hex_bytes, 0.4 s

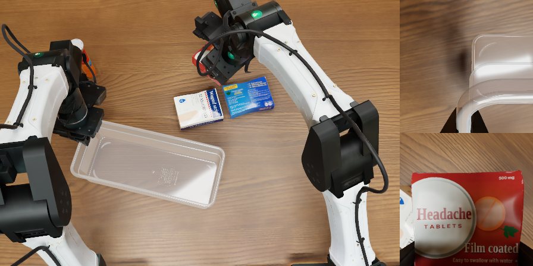R 44 796 439, -25 94 21, 69 2 73, 67. L -260 835 276, -4 98 -19, 97 -1 -23, 9. Camera 923, 0 94 33, 100 0 0

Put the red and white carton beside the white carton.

7B373E81997980D4AD58C800800800800800800FFF
